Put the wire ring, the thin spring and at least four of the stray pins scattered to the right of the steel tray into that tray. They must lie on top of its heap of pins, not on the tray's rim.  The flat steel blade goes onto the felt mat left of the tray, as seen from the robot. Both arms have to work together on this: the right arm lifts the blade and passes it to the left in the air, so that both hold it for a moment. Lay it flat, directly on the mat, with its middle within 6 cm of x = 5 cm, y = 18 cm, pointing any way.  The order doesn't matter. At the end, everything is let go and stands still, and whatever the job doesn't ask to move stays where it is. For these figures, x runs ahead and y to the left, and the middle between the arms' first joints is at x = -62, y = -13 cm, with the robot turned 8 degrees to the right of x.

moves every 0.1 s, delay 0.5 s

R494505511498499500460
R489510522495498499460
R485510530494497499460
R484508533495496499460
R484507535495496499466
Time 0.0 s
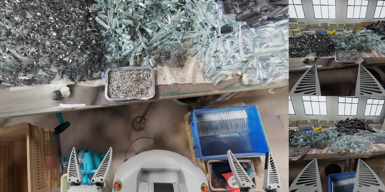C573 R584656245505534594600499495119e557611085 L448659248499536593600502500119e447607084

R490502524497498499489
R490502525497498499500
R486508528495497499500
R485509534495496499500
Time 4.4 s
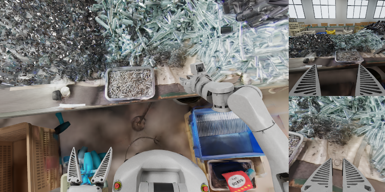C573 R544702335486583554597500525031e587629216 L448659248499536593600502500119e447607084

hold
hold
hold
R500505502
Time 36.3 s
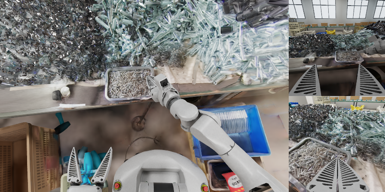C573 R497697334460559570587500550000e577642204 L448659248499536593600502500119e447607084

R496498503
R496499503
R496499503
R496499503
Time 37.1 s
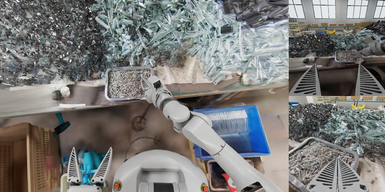C573 R491700333459559570587500550000e572642205 L448659248499536593600502500119e447607084

R501496504
R501497503
R500498501
hold
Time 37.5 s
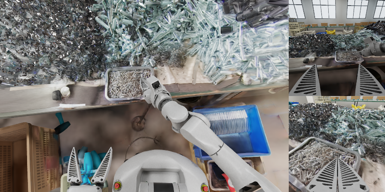C573 R490700333459559570587500550000e571642205 L448659248499536593600502500119e447607084

hold
hold
R500499500500500500510
R500499500500500500510
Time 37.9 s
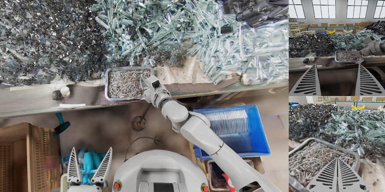C573 R490699334460558570587500550000e571642205 L448659248499536593600502500119e447607084

R500500500500500500507
hold
hold
hold
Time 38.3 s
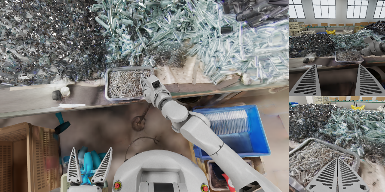C573 R490699334460558571587500550001e571642205 L448659248499536593600502500119e447607084

R501495500
R501489500
R513489507
R524492513500502500500
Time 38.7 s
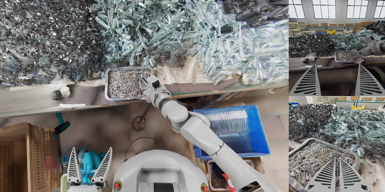C573 R490699334460558571587500550008e571642205 L448659248499536593600502500119e447607084

R532496517500504500500
R532498516500503500500
R534500517499503500500
R535501518500504500500
R533503518500504500500
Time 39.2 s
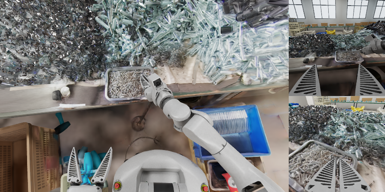C573 R491696334460558571587500550008e572641205 L448659248499536593600502500119e447607084

R530504516500503500500
R520501511
R513508507
R509513505500501501500e493503497
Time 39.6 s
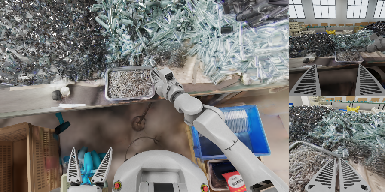C573 R505695342464558573589499545008e577640207 L448659248499536593600502500119e447607084

R508516504e492503497
R503516499499501501500
R503513499
R501511499
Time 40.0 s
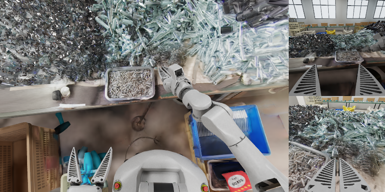C573 R515696346466558574591499542008e579639208 L448659248499536593600502500119e447607084

R501510499
R501509499499501500500
R501508500
R501507500
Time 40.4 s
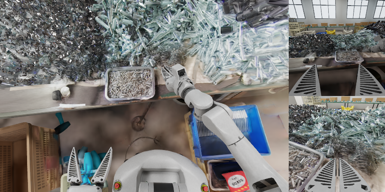C573 R518700348467558575591500541008e578639207 L448659248499536593600502500119e447607084

R502507500
R500504500
R499502499
hold
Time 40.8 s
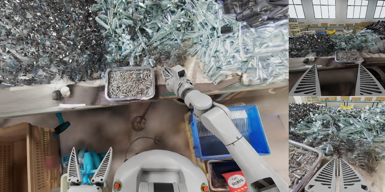C573 R519704349468558575592500540008e577640207 L448659248499536593600502500119e447607084

hold
hold
hold
R499502500
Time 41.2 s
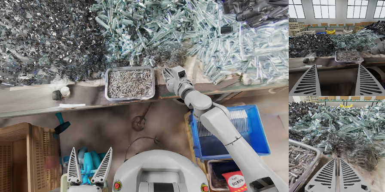C573 R520706349468558575592500539008e576640207 L448659248499536593600502500119e447607084

R499503500
R500505500
R500505500
R500504500
R500502500
R500502500
hold
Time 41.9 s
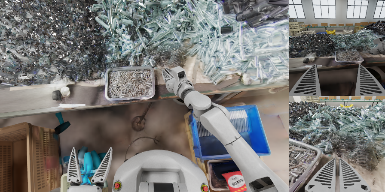C573 R519706349468558575592500540008e576640207 L448659248499536593600502500119e447607084

R500502500
R500503500
R500503500500500499495
R500503499500500499495
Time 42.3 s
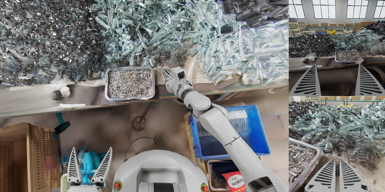C573 R519707349468558575592500540008e575640207 L448659248499536593600502500119e447607084

R500502499
R500502499
R500500499
R500498499
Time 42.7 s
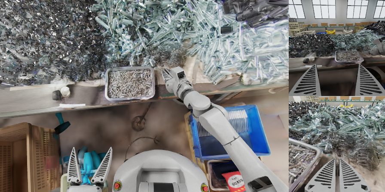C573 R519707349468558575592500540005e575640207 L448659248499536593600502500119e447607084

R501492499
R501487500
R500477499
R497470497
R487475489
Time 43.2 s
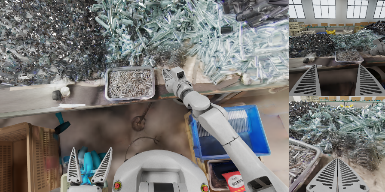C573 R519707349468558575592499540000e575640207 L448659248499536593600502500119e447607084

R478483482
R476489479
R474494479
R472500477
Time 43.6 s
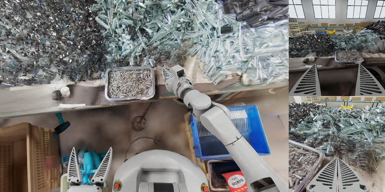C573 R518701348468558575592499540000e577640207 L448659248499536593600502500119e447607084

R471503476
R473507477e484510485
R477509481e485508487
R482508485
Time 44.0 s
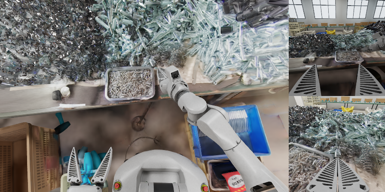C573 R510694343468558575592499540000e576641205 L448659248499536593600502500119e447607084

R486506489
R489504491
R491503493
R493502495
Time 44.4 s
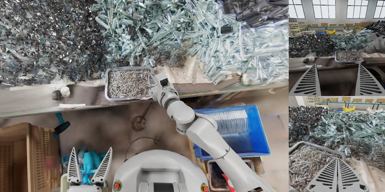C573 R500695335468558575592499540000e571644201 L448659248499536593600502500119e447607084

R495502496
R496503496
R496503496
R496503497
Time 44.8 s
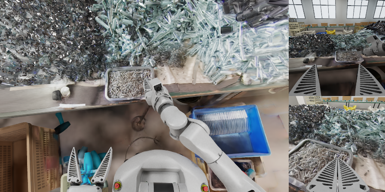C573 R494697331468558575592499540000e568646198 L448659248499536593600502500119e447607084

R497503497
R499503498
R500502499
hold
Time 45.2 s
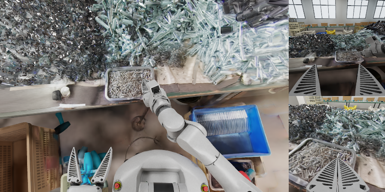C573 R492698329468558575592499540000e567646197 L448659248499536593600502500119e447607084

hold
hold
hold
hold
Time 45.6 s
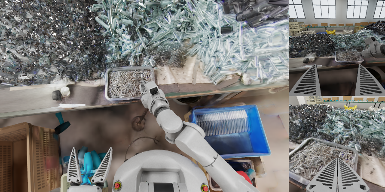C573 R491699328468558575592500540000e566647197 L448659248499536593600502500119e447607084

hold
R500500500500500500510
R500500500500500500510
R500500500500500500507
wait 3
R501495500
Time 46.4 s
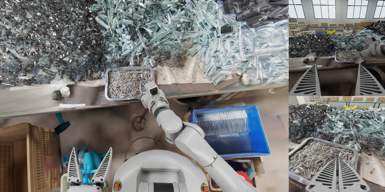C573 R491699328468558575592499540002e566647197 L448659248499536593600502500119e447607084

R501489500
R509488509500497501500
R518490519500494501500
R528493529500493500500
R530494532500492499500
R531494533501492499500
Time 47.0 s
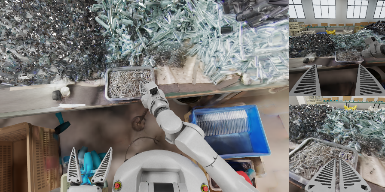C573 R491698328468558575592499540008e567646197 L448659248499536593600502500119e447607084

R520494522501496500500
R521496522501496500500
R521499523500493500500
R528498529501494499500
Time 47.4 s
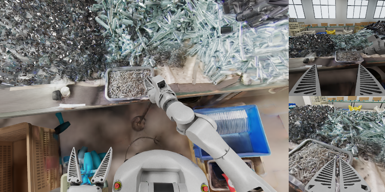C573 R497696334461559571588501548008e573643202 L448659248499536593600502500119e447607084

R519495522501496500500
R511503514501497500500
R507510510501497500500
R505511508
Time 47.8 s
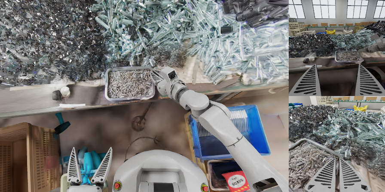C573 R505697342454559567583501556008e578638209 L448659248499536593600502500119e447607084

R503507507501498500500
R502505505
R502503504500498500500
R501502504
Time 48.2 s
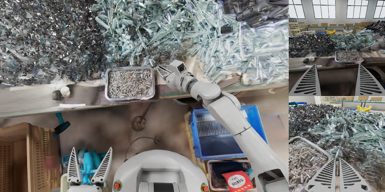C573 R512699348451559564579500561008e579633214 L448659248499536593600502500119e447607084

R500501504
R500501503
R500502503500498501500
R500502503
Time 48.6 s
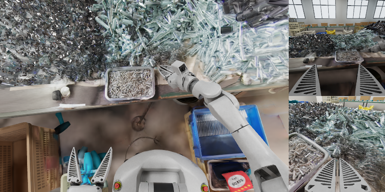C573 R514703350449559563578500563008e576632216 L448659248499536593600502500119e447607084

R500499504
R499497502
R499497501
R499497501
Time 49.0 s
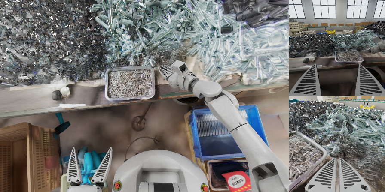C573 R514705351448559562577500564008e574631217 L448659248499536593600502500119e447607084

R499497501
R499497501
R499498501
hold
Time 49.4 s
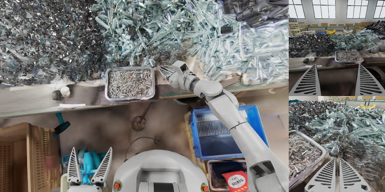C573 R514706351447558562576500565008e571629218 L448659248499536593600502500119e447607084

hold
hold
hold
R500502499
R501504499
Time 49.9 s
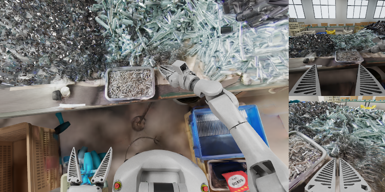C573 R514706352447558562576500565008e571629218 L448659248499536593600502500119e447607084

R501505499
R500506499
R499504499
hold
R500501500
R500502500
R500502500
R500503500
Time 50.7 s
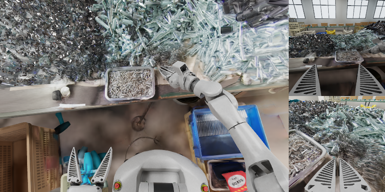C573 R514707351447558562576500565008e570629218 L448659248499536593600502500119e447607084

R500503500500500499495
R500503499500500499495
R500503498
R500502498
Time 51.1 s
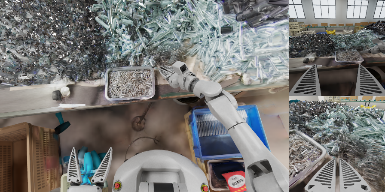C573 R514707352447558562576500565008e570629219 L448659248499536593600502500119e447607084

R501501499
R502498500
R502492500
R501487500
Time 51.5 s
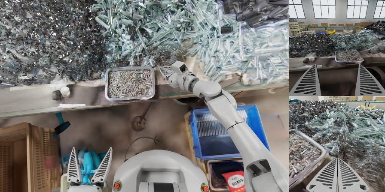C573 R514707352447558562576500565000e569629219 L448659248499536593600502500119e447607084

R498478498
R496471497
R486474491500502501500
R478480487500504501500
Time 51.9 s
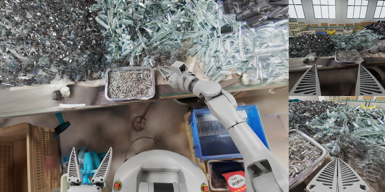C573 R514707352447558562576499565000e570629219 L448659248499536593600502500119e447607084

R479490487499503501500
R477497486499503500500
R471501485500505500500
R469501484500504501500e482513488
